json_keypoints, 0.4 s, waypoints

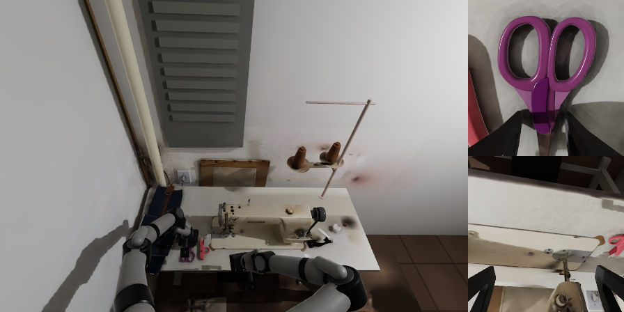R 327 -135 145, 41 7 -91, -18 98 -1, 87. L 451 130 13, -9 0 -100, -2 100 0, 38. Camera -100 -53 1207, 71 -3 -71, 0 -100 3
{"right": {"points": [277.7, -143.4, 253.5, 337.2, -187.4, 144.9, 317.5, -82.6, 144.1]}, "left": {"points": [461.5, 130.5, 132.3, 450.4, 159.6, 12.8, 451.6, 101.2, 12.7]}}

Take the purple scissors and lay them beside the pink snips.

{"right": {"points": [278.1, -143.2, 253.7, 337.5, -188.0, 145.2, 317.7, -81.9, 144.3]}, "left": {"points": [449.4, 135.0, 188.0, 439.3, 165.0, 68.4, 441.3, 104.7, 68.3]}}
